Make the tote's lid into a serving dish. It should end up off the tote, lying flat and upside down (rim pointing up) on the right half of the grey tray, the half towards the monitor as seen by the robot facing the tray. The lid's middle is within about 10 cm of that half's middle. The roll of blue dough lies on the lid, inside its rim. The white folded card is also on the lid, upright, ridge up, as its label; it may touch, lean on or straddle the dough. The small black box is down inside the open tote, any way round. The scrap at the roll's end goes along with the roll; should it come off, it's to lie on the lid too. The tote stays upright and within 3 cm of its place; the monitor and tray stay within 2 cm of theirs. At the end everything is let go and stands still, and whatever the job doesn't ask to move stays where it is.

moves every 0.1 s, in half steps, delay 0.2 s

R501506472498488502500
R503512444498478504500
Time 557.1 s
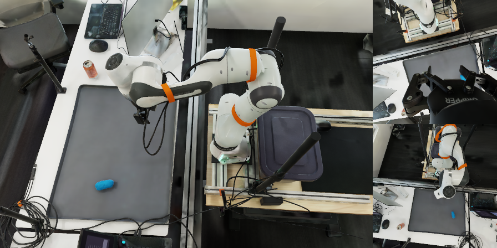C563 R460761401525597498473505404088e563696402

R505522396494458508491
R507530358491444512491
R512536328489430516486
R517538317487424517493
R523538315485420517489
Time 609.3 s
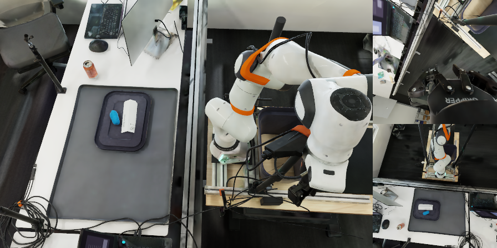C563 R582691299507596473581510558052e566697410

R653492561500440502500
R649498571502440502500
R645504577504440504500
R634510586504442504500
R630514594506442506500
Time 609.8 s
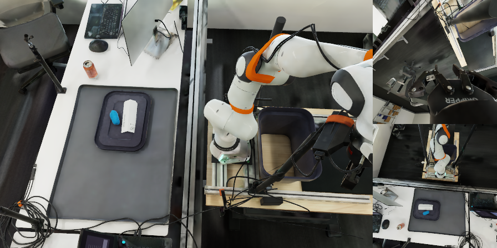C563 R615692314514597479552511585052e567698413

R617520602508446506500
R609522605508446508500
R590520594508454508500
R572518581506460506500
R548508554506472502500
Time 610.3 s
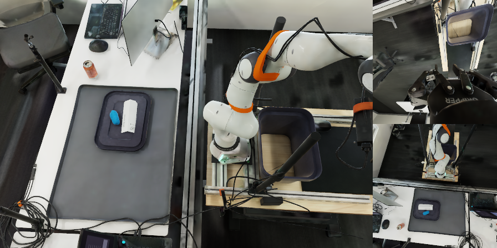C563 R640698337512599489517509598052e569699416

R529500531504480500500
R510492508502490498500
R500488494
R495484488
R495484486
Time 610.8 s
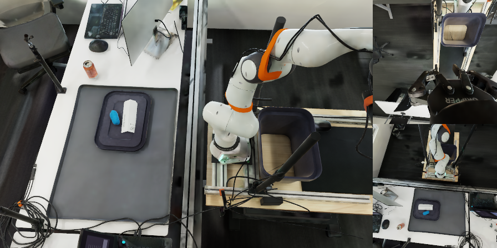C563 R648702346510599492503508600052e570699417

R495484486
R495484486
R495486488
R494490490
R496494494
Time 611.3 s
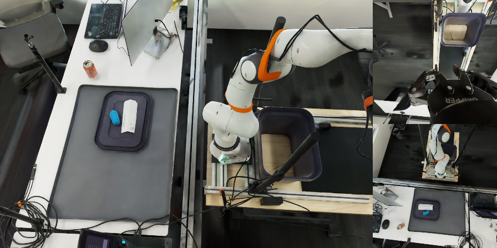C563 R647701345512599493502507600052e570699417

R496498498
hold
hold
hold
R502510496e506502502
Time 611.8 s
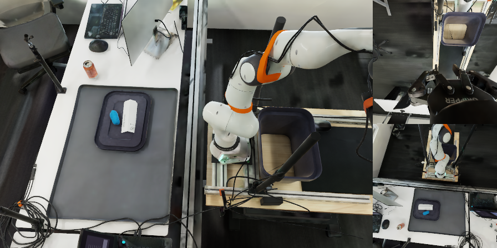C563 R647700344513599494502506600052e569699415

R511532484500502506500e512504501
R524568467502502510500e524508499
R537614446503502516500e536512498
R544660424503502522500e546516496
R544704408503502526500e554522497
R535744400503500530500e562526495
